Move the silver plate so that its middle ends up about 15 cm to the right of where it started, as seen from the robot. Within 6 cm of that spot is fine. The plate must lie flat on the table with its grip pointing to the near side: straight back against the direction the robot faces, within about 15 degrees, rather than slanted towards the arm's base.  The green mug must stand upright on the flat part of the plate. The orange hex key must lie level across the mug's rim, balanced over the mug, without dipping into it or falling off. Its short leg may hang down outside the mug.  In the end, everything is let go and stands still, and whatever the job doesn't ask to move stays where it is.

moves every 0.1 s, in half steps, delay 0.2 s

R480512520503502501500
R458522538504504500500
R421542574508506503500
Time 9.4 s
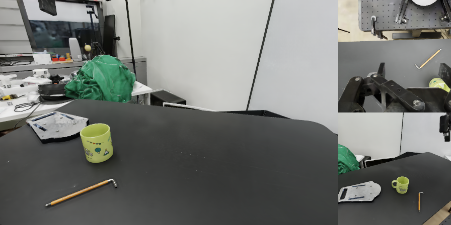C525 R468493315511594467404518521088e430412224

R393556600512510503500
R378566615512512503500
R375570622512512503500
R374568626512514503495
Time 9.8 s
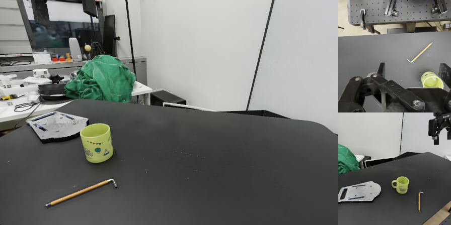C525 R455500326509596472404516524088e431411230

R375566628512514503495
R374564630513514505490
R372562631511514506494
R371564632511516506490
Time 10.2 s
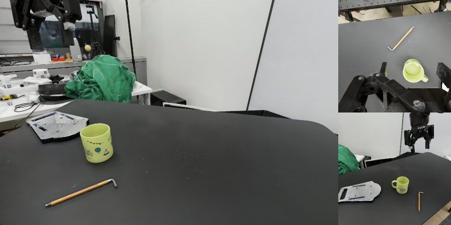C525 R439510341507597478405514528082e432409241

R371564634511516506495
R370566635511516506489
R370566635511514506493
R372568636512514503489
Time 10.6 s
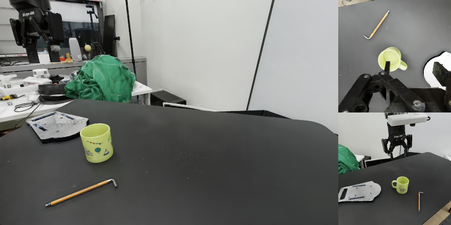C525 R421519358505599484407510534072e432410257

R375568637512514501495
R375570637513514499490
R374570639513514501494
R372572640513514501490
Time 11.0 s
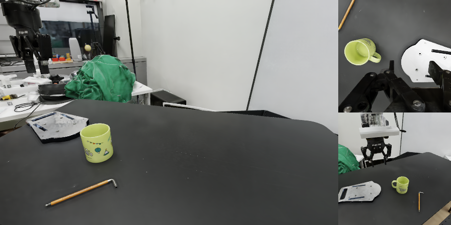C525 R402529375501600491409505540060e431416275

R373572642513512501495
R375576641513512499490
R377582642514514498494
R383596640514514498495
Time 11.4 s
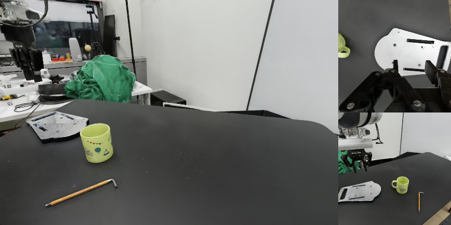C525 R383539392501600497411502545048e427426293

R386606636514512498500
R399626626510510498500
R408640618508506499500
R434636593504504498500
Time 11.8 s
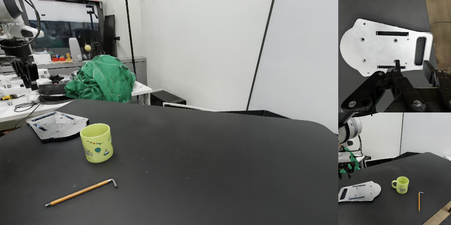C525 R365552407501600503413499550042e419443307

R456624572
R479592551503504497500
R491560539503504497500
R497526528503504497500
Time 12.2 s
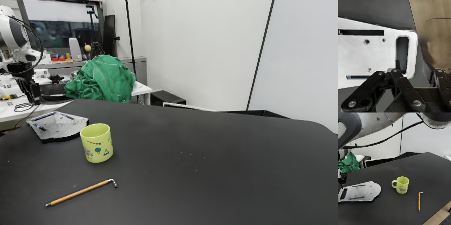C525 R355572417499600504414497550042e411464317

R499506522
R500496515502502495500
R502494510502502495500
R503496507501502493500
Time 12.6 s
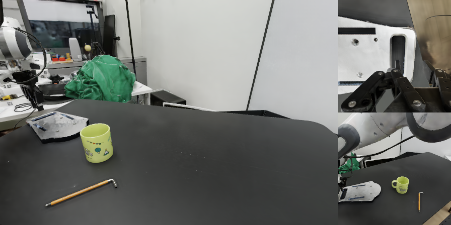C525 R354578421499600505414496551042e409472319

R504500505501502493500
R504500505
R502502504
hold
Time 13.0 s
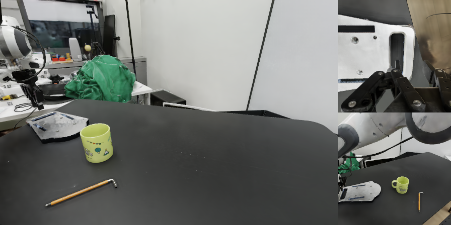C525 R354577421501600505414498552042e408473319

hold
hold
hold
hold
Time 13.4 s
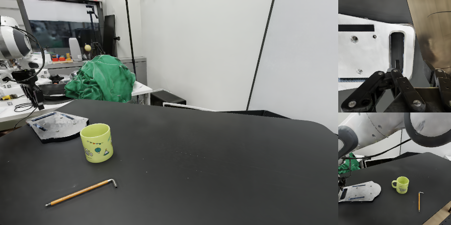C525 R354578422502600506415499552042e408474319

hold
R499506498
R499514498
R499526498
R497536499
R496534502
R494528507500498500500
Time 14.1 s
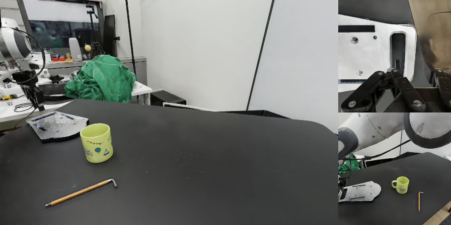C525 R355580421502600505415500552043e408475319

R493516510
R493508510
R496502506
R497500503
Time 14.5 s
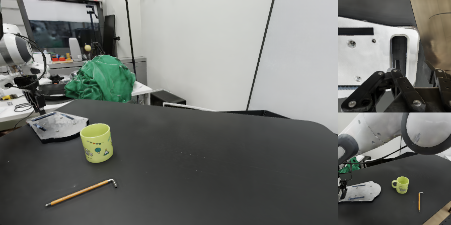C525 R354583421502600504415500552043e407478319

hold
hold
hold
hold
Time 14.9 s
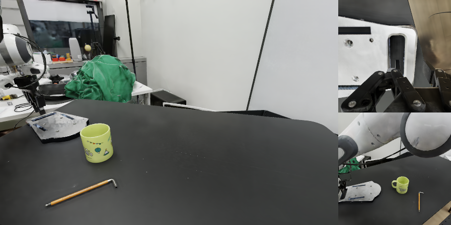C525 R354584422502600505415500552043e407479319

R502506499
R501512502
R501514502
R499516503
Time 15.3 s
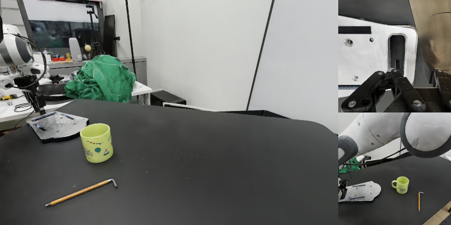C525 R354584422503600505414500552043e407480319

R498518501
R496514502
R496516502
R497516503
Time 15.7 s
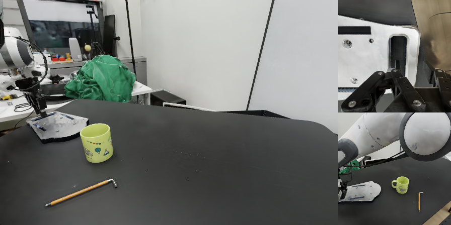C525 R354586422503600504414500551043e406481319

R497514503
R497514503
R497514503
R497514503
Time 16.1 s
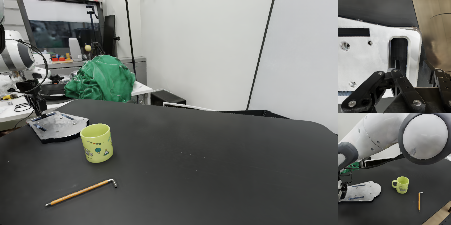C525 R354589421503600504414500551043e406483319

R497514503
R496510506503500503460
R496506506503500503460
R496502506503500503460
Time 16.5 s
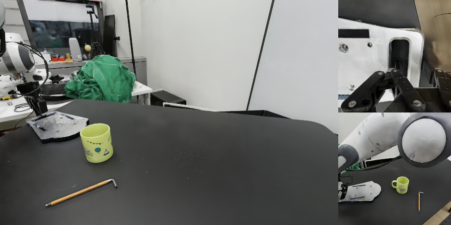C525 R354590421503600504414501551041e406485319

R496502506503500503469
R500502504501500502478
R500502504501500502479
R500502504501500502479
